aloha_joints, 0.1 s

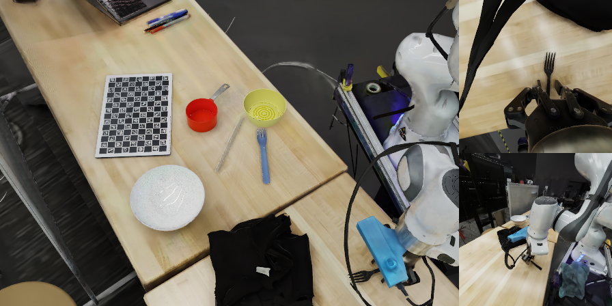R joints 53 -1 -3 -161 -23 164 -110, 246 302 22, 14 1 -99, 3 -100 0, 41. Camera 681 569 1030, -16 -55 -82, -96 28 0
[0.921, -0.019, -0.049, -2.816, -0.398, 2.866, -1.927, 0.47]

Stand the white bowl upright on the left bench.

[0.922, -0.033, -0.049, -2.820, -0.386, 2.855, -1.939, 0.46]
